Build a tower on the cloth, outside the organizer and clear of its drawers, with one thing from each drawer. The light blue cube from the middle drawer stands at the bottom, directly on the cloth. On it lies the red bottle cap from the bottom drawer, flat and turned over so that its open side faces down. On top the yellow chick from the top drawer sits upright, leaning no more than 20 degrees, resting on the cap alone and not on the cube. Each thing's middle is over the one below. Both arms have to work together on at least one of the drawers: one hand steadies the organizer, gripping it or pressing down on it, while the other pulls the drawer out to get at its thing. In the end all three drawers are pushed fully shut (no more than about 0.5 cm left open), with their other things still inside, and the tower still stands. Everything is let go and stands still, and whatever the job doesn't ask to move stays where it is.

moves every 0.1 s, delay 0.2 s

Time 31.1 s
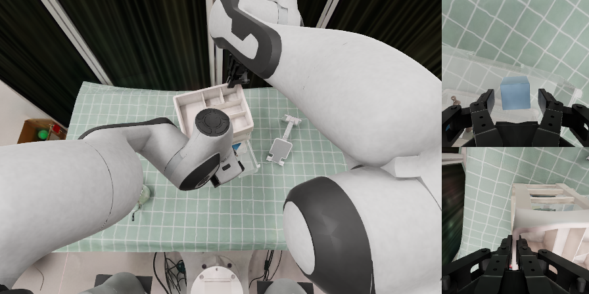C568 R514653369474596492527500404005e548562259 L502688309500600500414500449049e444550242

L500500500500500500469
L500500500500500500469
L500495500500500500469
L500490500
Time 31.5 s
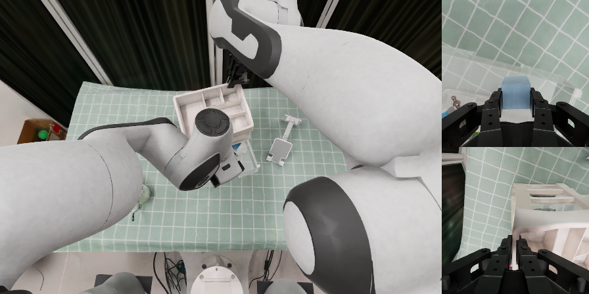C568 R514653369474596492527500404005e548562259 L502688309500600500414500449032e443550241

L500476500
L501463500
L495455497499499499490
L488451495500498499490
L476461492500495499490
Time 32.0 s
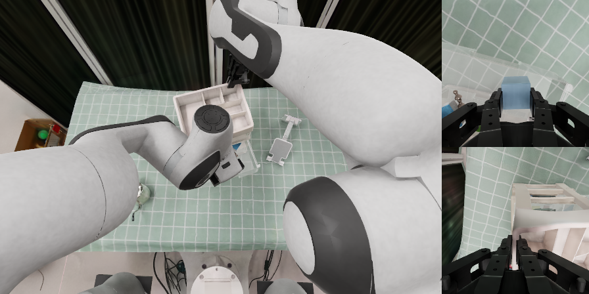C568 R514653369474596492527500404005e548562259 L501683309499600500415499447032e443549237

L464473489500492499490
L458485487500492499490
L454494485500492498490
L453498485500491498490
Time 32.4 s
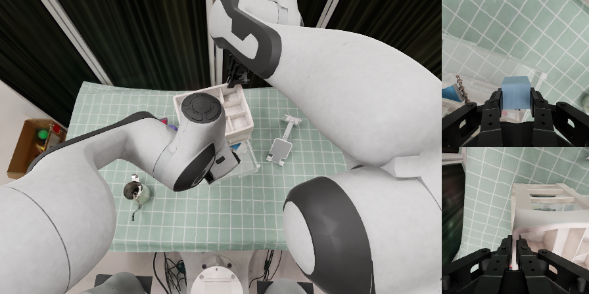C568 R514653369474596492527500404005e548562259 L495672307498600500419499441032e441546223

L453499484500491498490
L453503485500491498490
L455508485500492498490
L458511487501493498490
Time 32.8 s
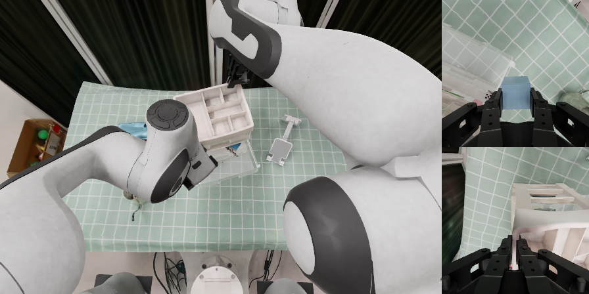C568 R514653369474596492527500404005e548562259 L481671303498600499427498432032e439545213

L466522490501495498490
L473531494502497498490
L481535496502498498490
L490542499
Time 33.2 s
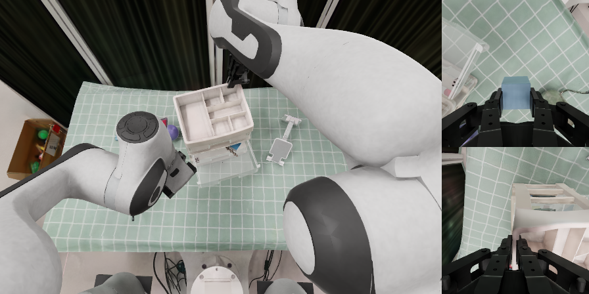C568 R514653369474596492527500404005e548562259 L468675298497600498434497425032e438546207

L497548503
L503550506499502497490
L505541507499502498490
L507537507
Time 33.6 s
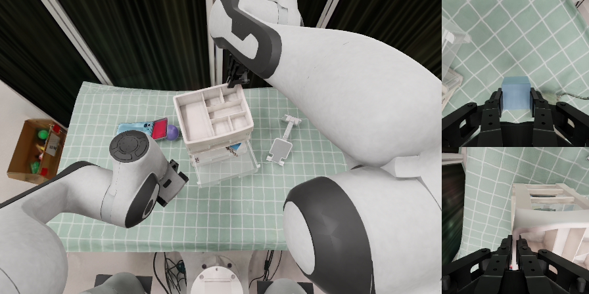C568 R514653369474596492527500404005e548562259 L463685296498600501435499424032e438545212

L507532508
L508529509
L508526509
L508520509
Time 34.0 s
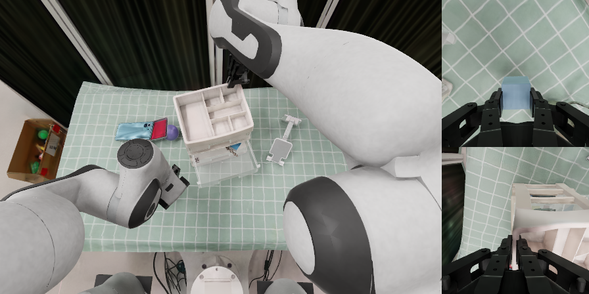C568 R514653369474596492527500404005e548562259 L463695295498600500434499425031e439546224

L509518509
L509516509
L508515510
L508516510
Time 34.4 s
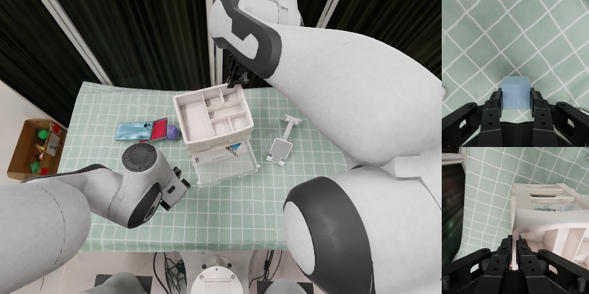C568 R514653369474596492527500404005e548562259 L463699295498600500434498425031e438547231

L507514510
L507515510
L507515510
L506513510
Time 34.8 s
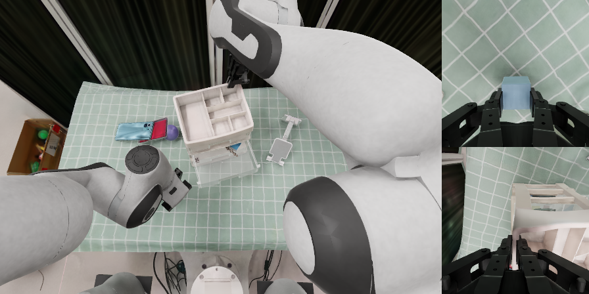C568 R514653369474596492527500404005e548562259 L463702295497600500434498425031e438547234

L507511510499500497490
L507509510
L507507510
L506507509
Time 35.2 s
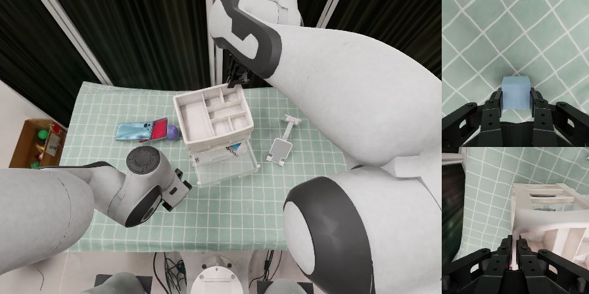C568 R514653369474596492527500404005e548562259 L463703295497600500434498425031e438548237

L506507509
L505507508
L504506505
L503504503
